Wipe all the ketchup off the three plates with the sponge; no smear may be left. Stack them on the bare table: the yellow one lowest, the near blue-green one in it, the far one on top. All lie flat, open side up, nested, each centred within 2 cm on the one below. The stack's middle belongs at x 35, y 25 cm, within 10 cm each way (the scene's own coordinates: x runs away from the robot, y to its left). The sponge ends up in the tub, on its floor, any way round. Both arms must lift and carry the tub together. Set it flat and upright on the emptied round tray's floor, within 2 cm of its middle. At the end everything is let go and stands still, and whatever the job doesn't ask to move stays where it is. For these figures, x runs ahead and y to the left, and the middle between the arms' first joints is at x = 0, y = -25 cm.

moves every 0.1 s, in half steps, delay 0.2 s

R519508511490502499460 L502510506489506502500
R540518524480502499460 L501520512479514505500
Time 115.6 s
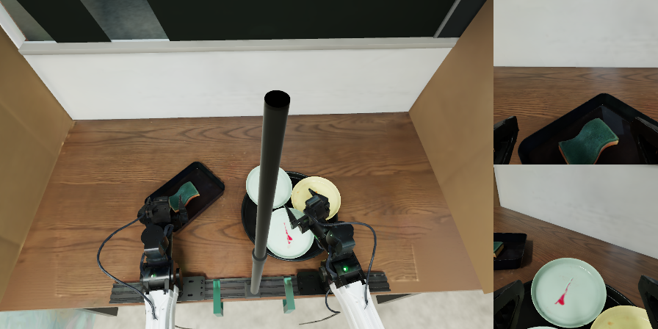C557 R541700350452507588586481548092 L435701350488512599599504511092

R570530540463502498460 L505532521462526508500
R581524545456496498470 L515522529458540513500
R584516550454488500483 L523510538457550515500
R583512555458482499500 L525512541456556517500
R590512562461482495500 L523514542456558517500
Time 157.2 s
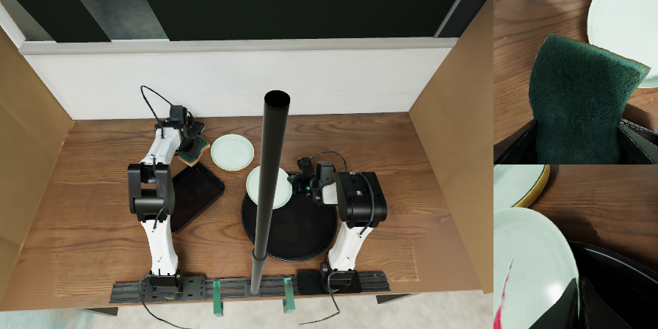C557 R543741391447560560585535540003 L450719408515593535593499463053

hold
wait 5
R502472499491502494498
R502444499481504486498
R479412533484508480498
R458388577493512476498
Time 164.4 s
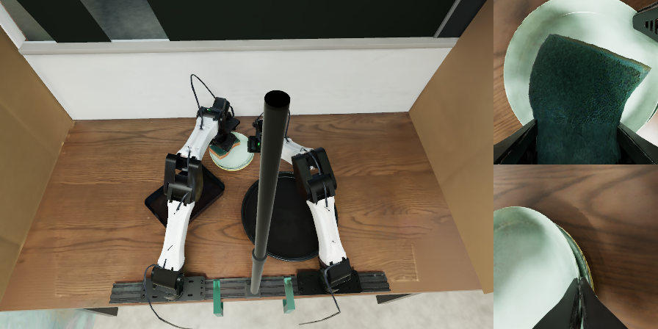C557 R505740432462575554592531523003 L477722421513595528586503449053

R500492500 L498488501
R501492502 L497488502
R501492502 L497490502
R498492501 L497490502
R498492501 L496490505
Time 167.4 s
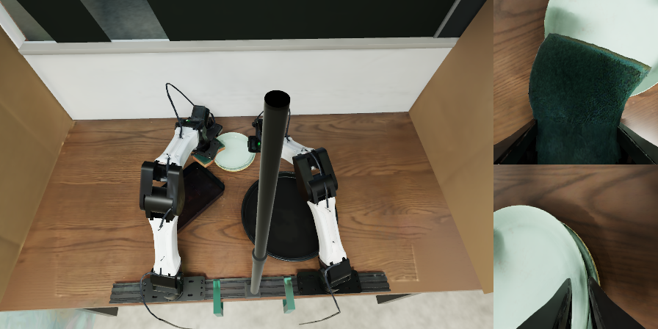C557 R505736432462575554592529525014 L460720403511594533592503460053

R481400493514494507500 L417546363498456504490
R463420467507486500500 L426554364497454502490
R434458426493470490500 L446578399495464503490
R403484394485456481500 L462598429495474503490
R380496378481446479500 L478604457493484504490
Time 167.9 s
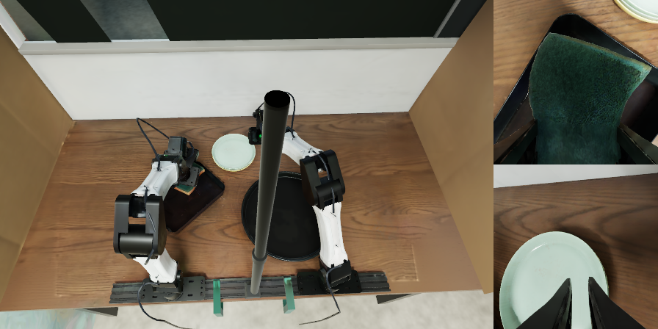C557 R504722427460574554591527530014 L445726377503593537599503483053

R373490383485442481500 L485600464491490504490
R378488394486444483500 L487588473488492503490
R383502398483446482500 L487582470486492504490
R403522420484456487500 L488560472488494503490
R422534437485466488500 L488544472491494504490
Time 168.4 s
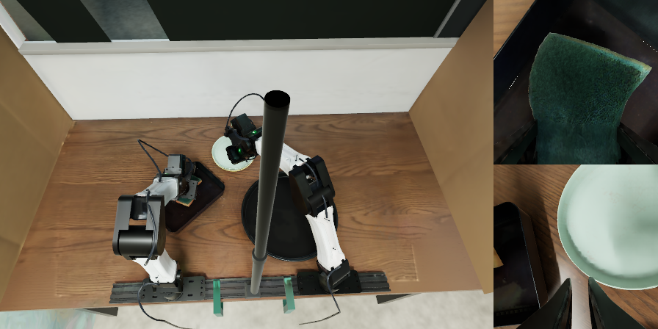C557 R482722398463590522579518559014 L444740375502592538599503487053

R453528469491482497500 L489536473491494504490
R469516497497494502500 L489534473491494504490
R481508508 L489534473491494504490
R484508508 L489534473491494504490
R486512507 L491528480491494504490
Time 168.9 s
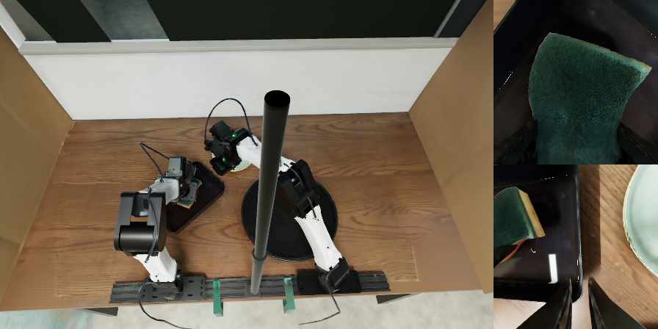C557 R474725389466593511569517570014 L444742375501593538599504488053

R486512507 L492516488494496502490
R489512505 L495506496
R492508503 L499502498
R495500503
R495496503
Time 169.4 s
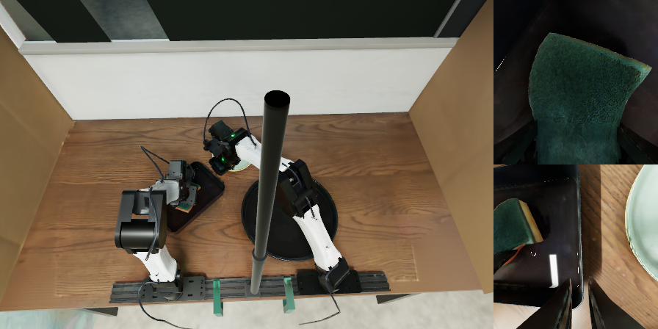C557 R473727389466593510569518570014 L442745372499594534599505490053

R496496505
hold
hold
hold
hold
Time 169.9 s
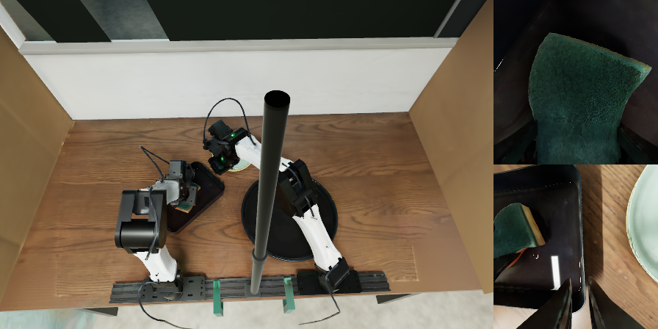C557 R472726390464593510570519569014 L442745372499594534599505490053

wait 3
L502500499500500500523
L502500499500500500523
L502500499500500500514
hold
hold
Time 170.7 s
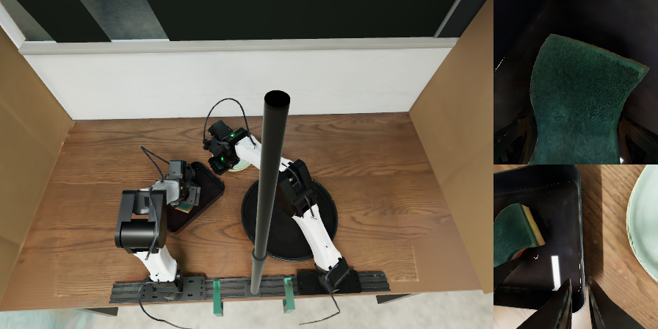C557 R472727390465593510570519569014 L442745372499594534599505490074

hold
L500478500
L500454500
L500426507
L499398527514500500500
L488400529517492496500
L478418517510482493500
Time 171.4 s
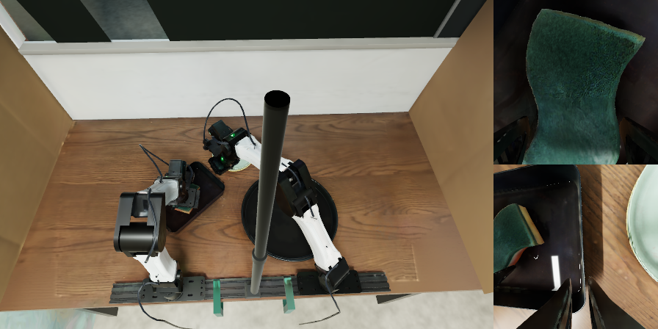C557 R472727390465593510570519569014 L442740368499596528599504490074

L455442494500464486500
L440452482497450478500
L434456477497440473500
L437456477498438472500
L438458479497438471500
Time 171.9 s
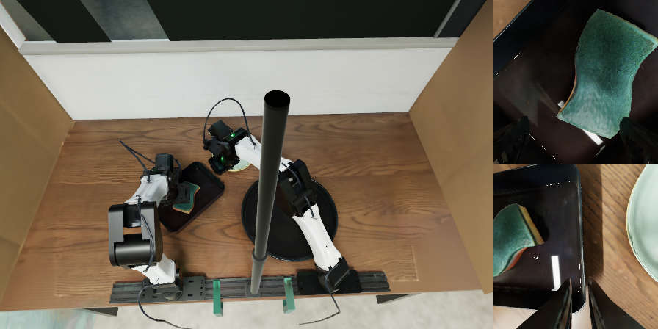C557 R472727390465593510570519569014 L432733361500598519599497515074

L437460477495438472500
L436460480497438473500
L438466479495440475500
L451474487497452478500
L462482494499462481500
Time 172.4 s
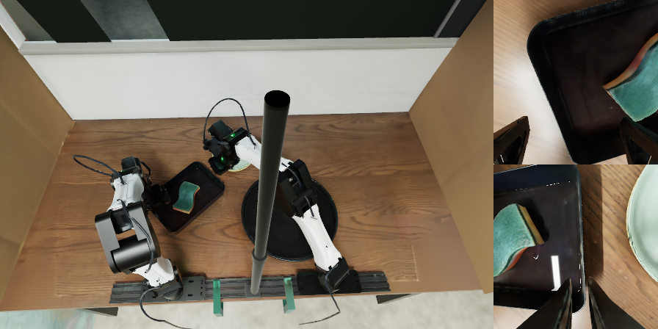C557 R472727390465593510570519569014 L418729352509599511581487557074

L480484506504478488500
L491484511506488494500
L496484515507496496500
L496484515505498497500
L496484515506498498500
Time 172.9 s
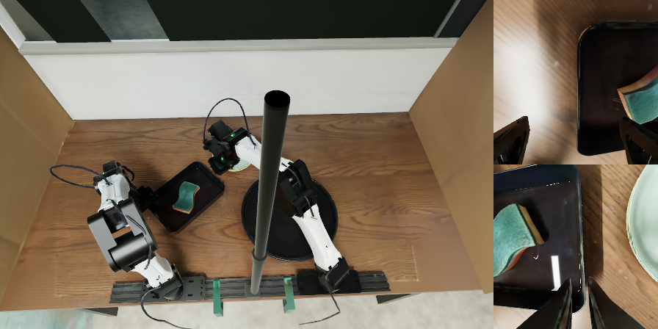C557 R472727390465593510570519569014 L414728349514599510570483569074

L494484516506498498500
L495488511
L497492507
hold
hold
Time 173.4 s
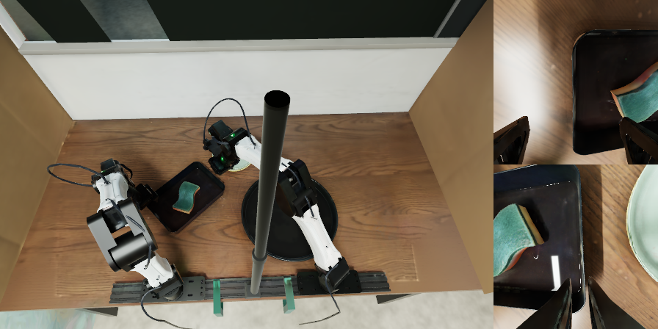C557 R472727390465593510570519569014 L414726351514598512569481569074

hold
hold
hold
R500500500500500500516 L500500500500500500460
R500500500500500500516 L500500500500500500460
R500500500500500500507 L500500500500500500477
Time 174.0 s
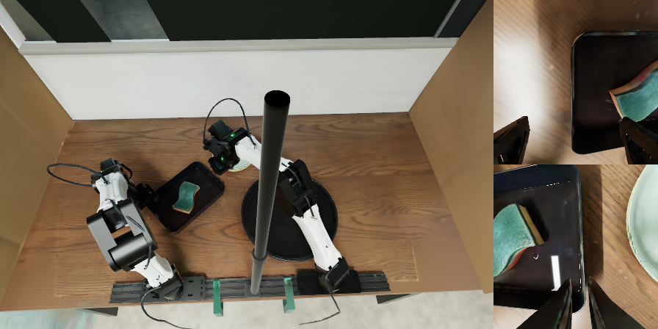C557 R472727390465593510570519569023 L414726351515598512569481569053

L500500500500500500495
hold
hold
hold
hold
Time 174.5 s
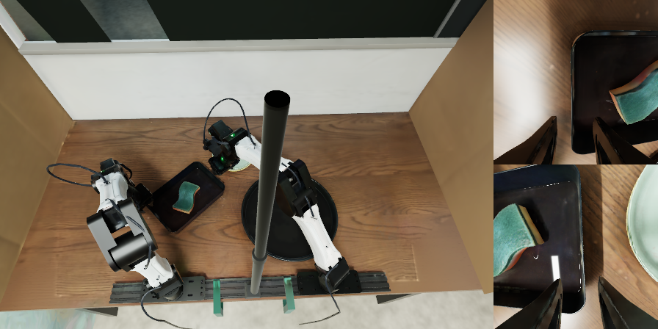C557 R472727390465593510570519569030 L414726351515598512569481569031

R498524497502498499500 L503524501
R494546494504496499500 L507546503501500502500
R499570488501496494500 L513566498
R502582477496496491500 L523578487493500497500
R497576478497496492500 L523574487492500498500
R497574478496496493500 L525568490492502498500
R503552479494496492500 L521548488494502499500
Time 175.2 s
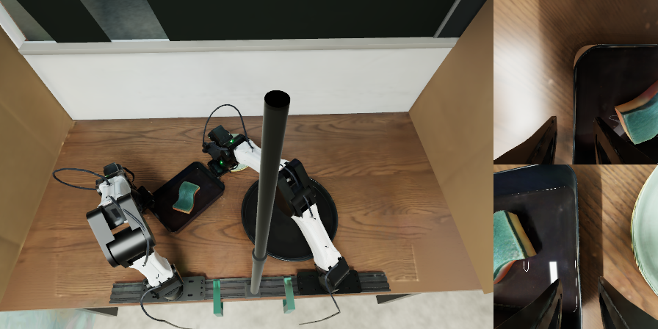C557 R469735392462591514569518570030 L413736353513598515568480570031

R507534481496498493500 L518532483493502500500
R507518486497498495500 L514518486494502499500
R507514486 L513516487
R506512484497498495500 L513516487
R506512484497498495500 L513516487
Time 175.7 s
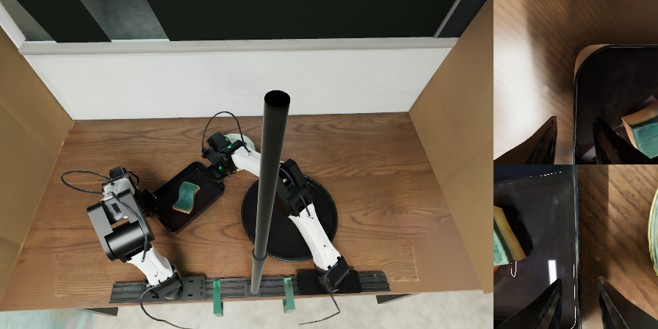C557 R469740391463592513569518570030 L414740353514598514568480571031

R505510487 L511512491
R503506491 L506508494
R502502496 L501504497
L501504497
hold
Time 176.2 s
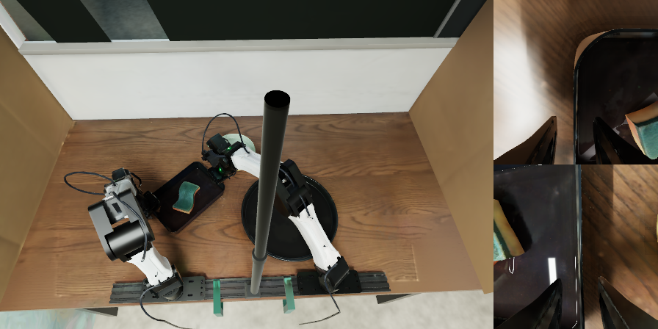C557 R470742389465593511569517571030 L416741352515598513569481570031

hold
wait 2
R500498500500498500494 L500500500501500502494
R500498500501498502494 L500500500500500500494
R498498501501498502488 L500498500500500500488
R498498501501500502488 L500498500500500500488
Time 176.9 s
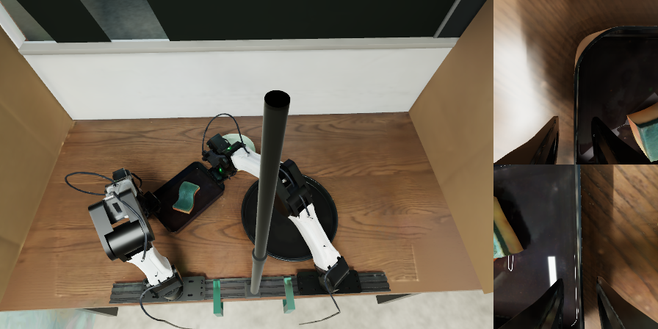C557 R470742389465593511569517571024 L416742352515598512569481570025

R498496504503500501490 L498498501500500500489
R498496504503500501492 L498498501500500500492
R498496501501500502494 L498498501500500500494
R498496501501500502495 L498498501500500500495
hold
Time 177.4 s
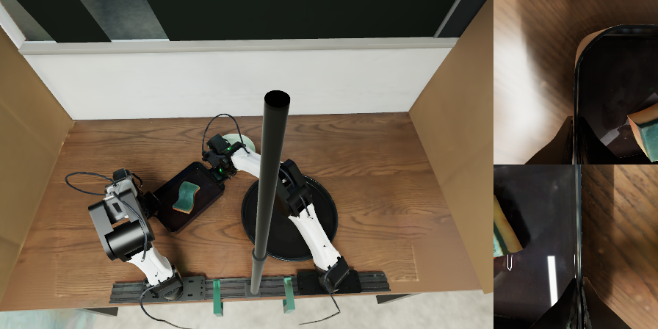C557 R470742389465593511568517571003 L416742352515598512569481570003

hold
hold
R498498501502498499504 L498498501500500500504
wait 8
L497498502
R498496501 L498498504
L498498504
L498498504
R498496501 L498498504
L498498504
L498498504
L497498502
L497498502
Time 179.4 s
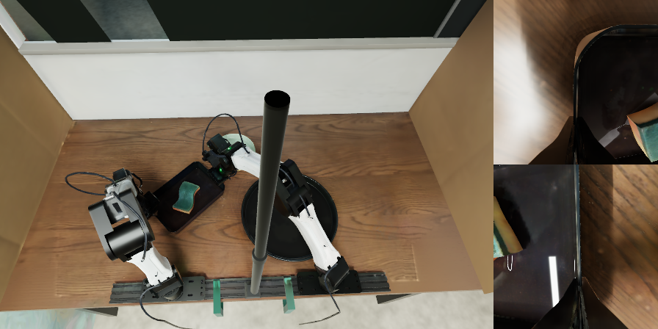C557 R470742389465593511569518570003 L416742352515598513569481570003

hold
R498484501 L498482501
R498470501 L498468501
R497450502 L496448505
R496436505 L496432508505500504500
R511412505506500506500 L507406507509500506500
